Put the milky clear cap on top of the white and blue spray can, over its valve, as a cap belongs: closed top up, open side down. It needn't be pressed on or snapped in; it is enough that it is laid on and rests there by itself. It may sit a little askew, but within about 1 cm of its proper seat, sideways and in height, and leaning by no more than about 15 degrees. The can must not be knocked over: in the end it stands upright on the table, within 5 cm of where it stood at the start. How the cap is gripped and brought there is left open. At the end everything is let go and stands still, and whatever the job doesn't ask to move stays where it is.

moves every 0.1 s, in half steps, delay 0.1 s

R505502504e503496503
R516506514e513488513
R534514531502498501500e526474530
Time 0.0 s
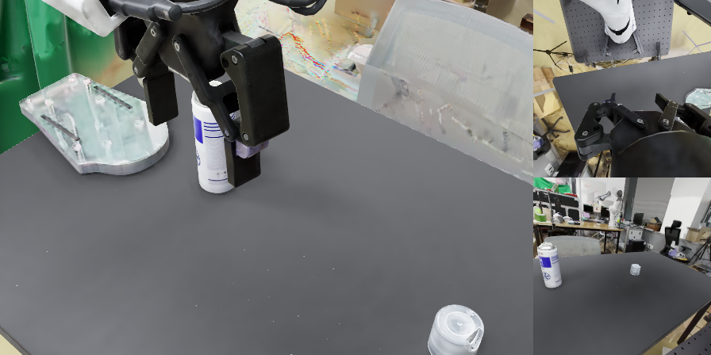C543 R491582335503600491436509576088e416523248

R558526552e546458550
R582540568503498503500e568444572
R607554581502498505500e590434596
R628568590502498507500e612430617
R647586597502498507500e632432634
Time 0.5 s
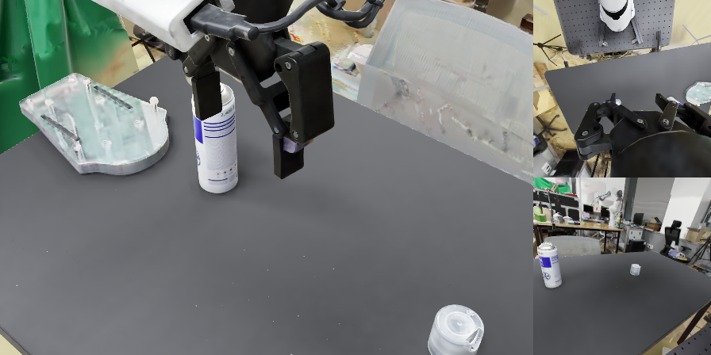C543 R500589345503600494436506577088e423517256

R659606599502498507500e649444644
R664628594502498507500e664458651
R666648589502498505500e674478653
R666664578e678500652
R659678567501498503500e678520646
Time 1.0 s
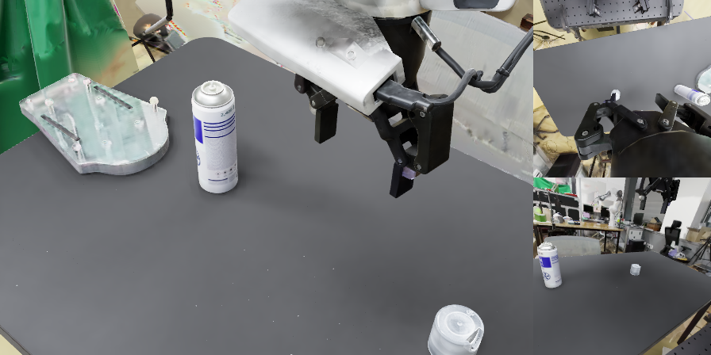C543 R525611361500600498436502577088e447509278

R649688553e675540636
R636690540e667556625
R621688529500498500500e655568610
R605678519e639576594
R589660512e620576577
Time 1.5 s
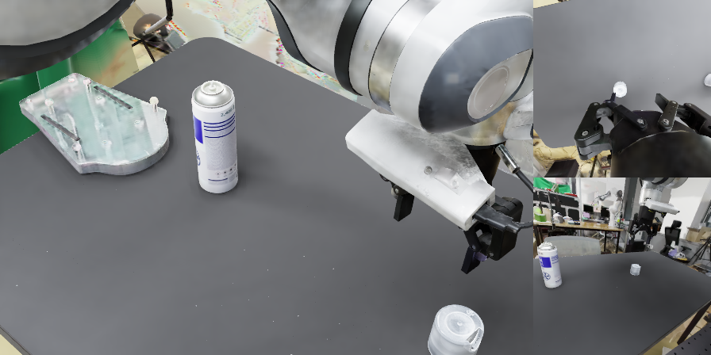C543 R547646367499600499437500578088e475515300

R575636504e598572561
R561604502501498496500e576560545
R547568504e552542528
R534534505e529524514
R525508507
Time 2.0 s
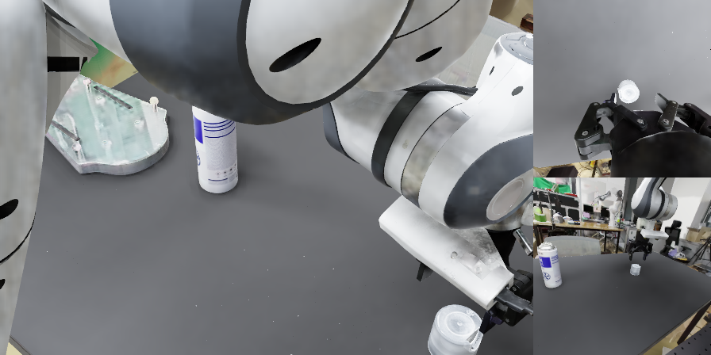C543 R556669367499600499438500578088e490526310

R521496505
R518492504
R516494501
R515496501
R513496500
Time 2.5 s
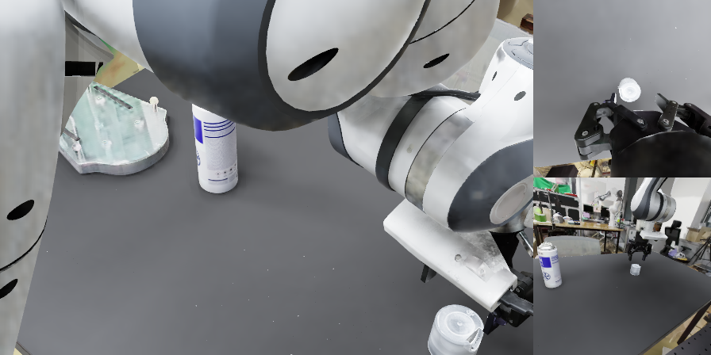C543 R558670368499600500437500578088e492527311

R509498499
R504500499
hold
hold
hold
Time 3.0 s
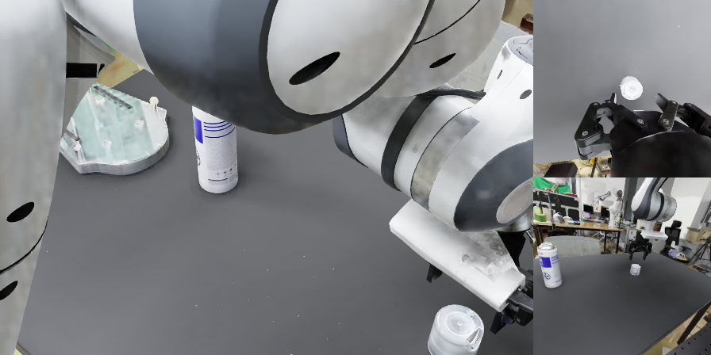C543 R559669367500600500436501577088e492527311

hold
R499522497
R498544493
R498560493
R498566493
R499560496
R501538498
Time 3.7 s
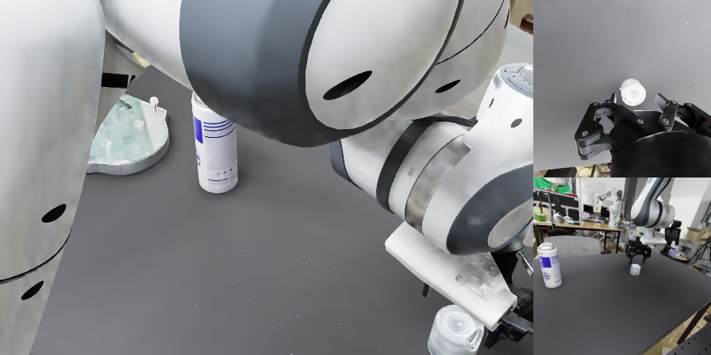C543 R559677367500600500436500577088e495530313

R504528499
R506520500
R504520499
R504520499
R504520499
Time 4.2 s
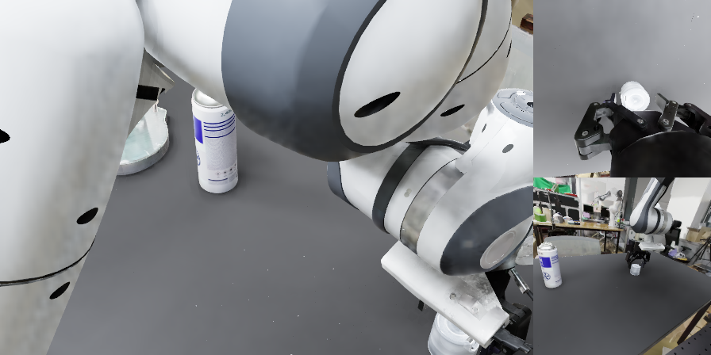C543 R559683367500600500436500577088e498534315

R504520499
R504520499
R505516498
R505510498
R505504498
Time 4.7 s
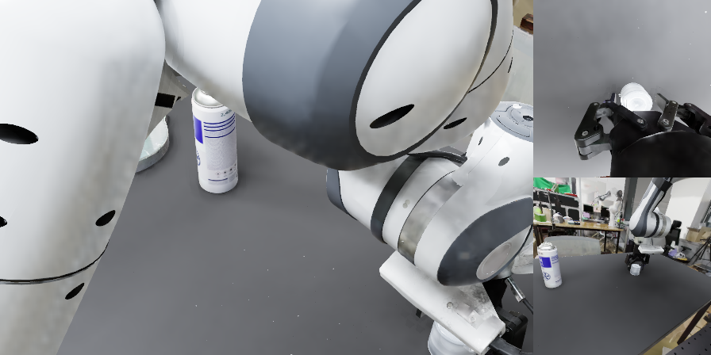C543 R559686367500600500436500577088e499536316

R505500498
R503498497
R503498497
hold
hold
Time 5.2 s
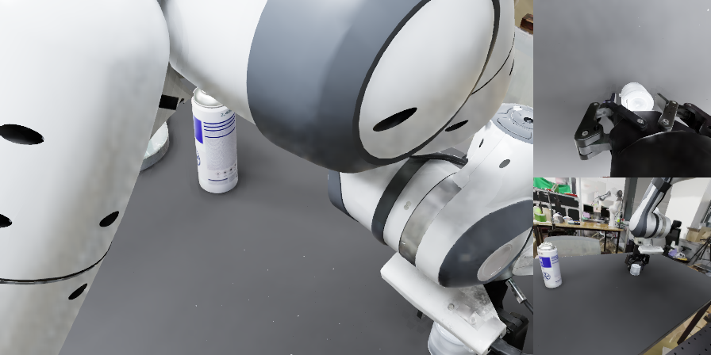C543 R559687367500600500436500577088e500536316

hold
hold
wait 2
R498498499500500500460
R498498499500500500460
R498498499500500500460
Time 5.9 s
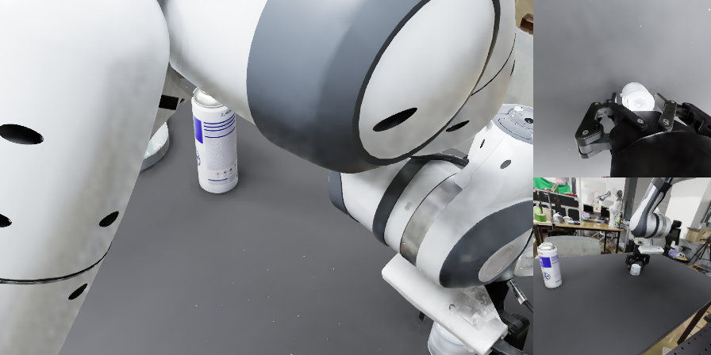C543 R559687366500600500437500577081e500536316

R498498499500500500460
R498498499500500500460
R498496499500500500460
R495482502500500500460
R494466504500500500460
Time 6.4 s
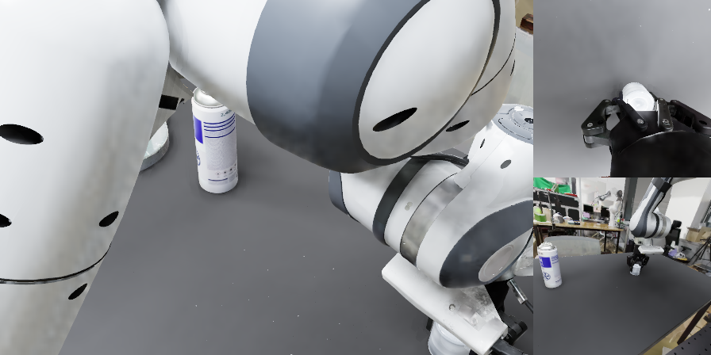C543 R559687366500600500437500577059e499536316

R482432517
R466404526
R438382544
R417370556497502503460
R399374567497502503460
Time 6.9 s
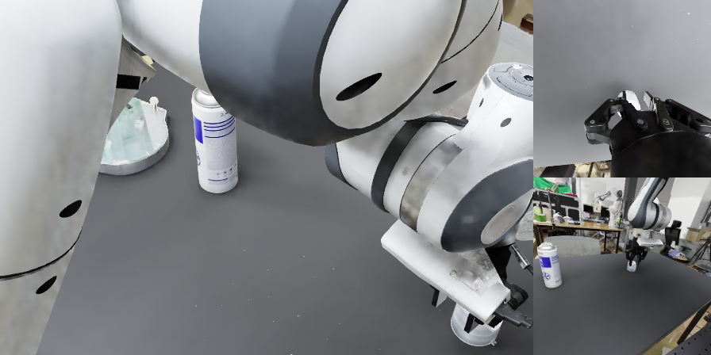C543 R558675372502600501435500576042e495531315

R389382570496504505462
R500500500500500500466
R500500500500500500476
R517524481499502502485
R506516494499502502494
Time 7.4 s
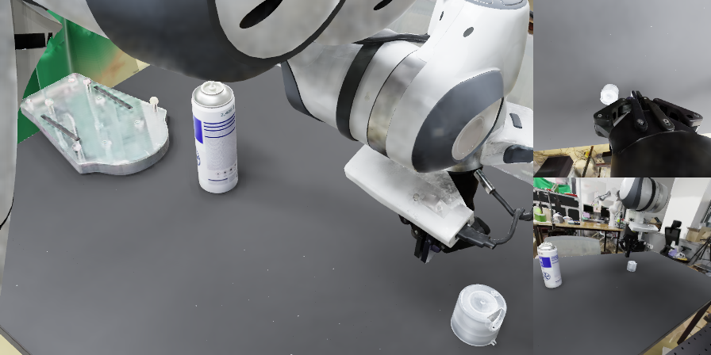C543 R550662381502600501434500575003e486524313

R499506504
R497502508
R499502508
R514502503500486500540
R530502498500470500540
